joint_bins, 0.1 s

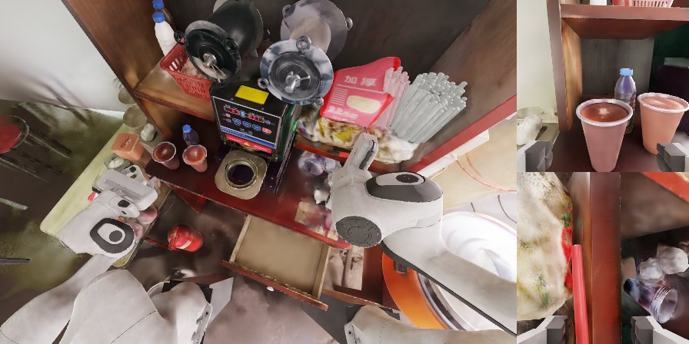R joints 23 -20 2 -154 -94 147 -104, 440 -145 472, 80 -23 -55, -53 16 -83, 45. L joints -41 -90 124 -153 55 181 111, 399 529 307, 92 -31 -25, -32 -95 0, 77. Camera 138 82 991, 42 4 -91, 11 -99 0

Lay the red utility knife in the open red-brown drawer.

128 129 128 128 126 128 130 149 128 128 128 128 128 128 128 255
